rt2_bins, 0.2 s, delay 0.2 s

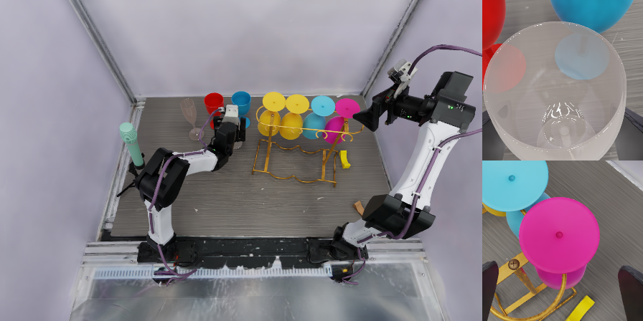R 335 -343 394, 70 61 -36, 68 -73 8, 87. L 474 69 127, 95 -11 -28, -11 -99 -1, 70. Camera -162 11 973, 49 2 -87, -1 -100 -3

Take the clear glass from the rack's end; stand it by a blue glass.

0 135 129 125 125 126 126 0 128 128 127 128 128 128 94
